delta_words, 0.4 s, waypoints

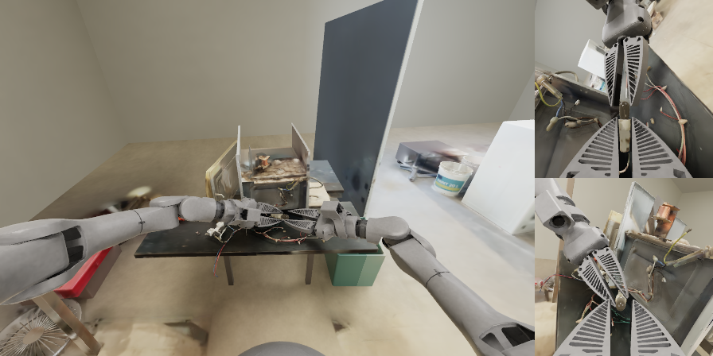R 71 525 616, -80 26 53, 46 -28 84, 32. L 29 533 635, 78 46 42, -14 79 -60, 19. Base. Camera 615, -1 50 87, 100 2 0

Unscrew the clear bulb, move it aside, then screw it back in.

R left 11 down 4 away 7 tipaway 0 open 1 L right 0 close 19 B500500500
